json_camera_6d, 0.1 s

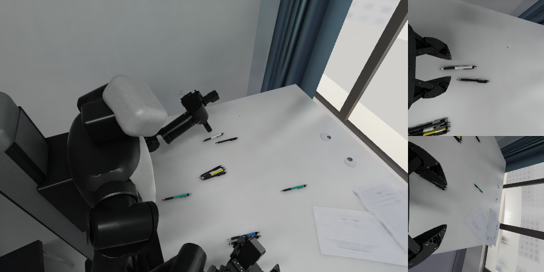R 205 376 784, 67 2 74, 60 57 -55, 92. L 25 -45 1340, 36 52 77, 37 68 -63, 43. Camera 1070, -2 -66 -75
{"right": {"position": [0.205, 0.376, 0.784], "rotation": [0.437, -0.819, -0.371, 0.603, 0.573, -0.554], "gripper": 0.092}, "left": {"position": [0.025, -0.045, 1.340], "rotation": [0.852, -0.520, -0.054, 0.375, 0.680, -0.630], "gripper": 0.043}}

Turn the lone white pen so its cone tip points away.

{"right": {"position": [0.205, 0.376, 0.784], "rotation": [0.437, -0.819, -0.371, 0.603, 0.573, -0.554], "gripper": 0.092}, "left": {"position": [0.031, -0.042, 1.348], "rotation": [0.862, -0.508, -0.011, 0.391, 0.678, -0.623], "gripper": 0.042}}
